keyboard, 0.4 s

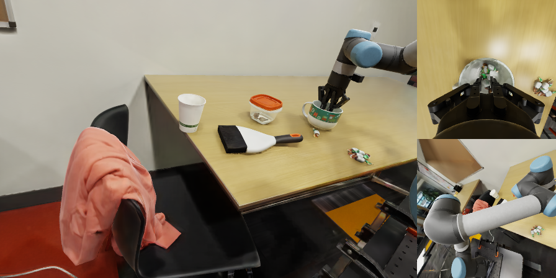R 540 348 937, 0 100 0, 50 0 -87, 21. Camera 421, 8 51 86, 99 -16 0

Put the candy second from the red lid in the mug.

> a1 r1 z15
